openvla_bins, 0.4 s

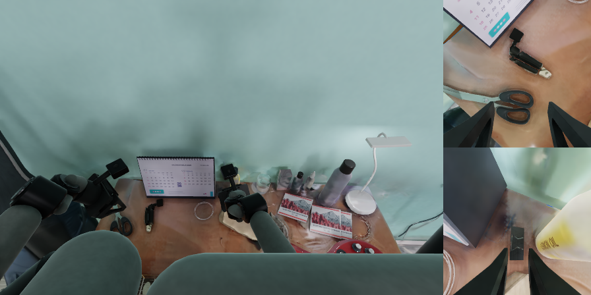R 23 168 792, -24 6 97, 93 -26 25, 19. L -299 156 631, 32 43 85, 66 54 -52, 51. Base. Camera 714, 0 -69 -72

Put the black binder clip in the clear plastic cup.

126 136 134 126 128 128 53 128 128 128 128 128 128 147 128 128 128
